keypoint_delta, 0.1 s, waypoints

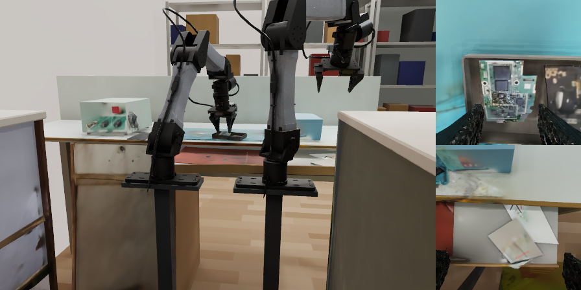R 374 45 1062, 4 88 48, 99 2 -12, 94. L 24 219 1286, 7 98 18, 93 0 -37, 48. Camera 300, 0 21 98, 100 0 0

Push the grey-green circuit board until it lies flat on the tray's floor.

R498500500503501501503499499 L505477494506494523514494519
